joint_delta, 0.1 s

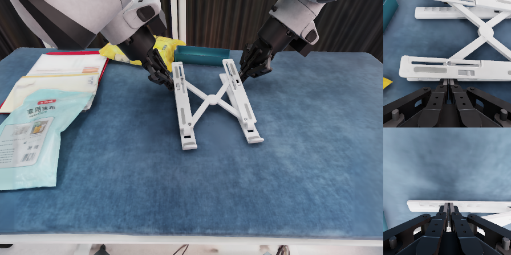R joints 8 33 -8 -114 47 129 -1, 565 -160 34, -10 50 -86, -98 -18 1, 1. L joints -22 28 4 -124 -68 149 78, 533 28 36, 8 -49 -87, -99 -15 0, 1. Camera 82 -28 340, 69 0 -72, 1 -100 1

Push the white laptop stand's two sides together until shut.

R531490520479524545531499 L497510500513501502492499
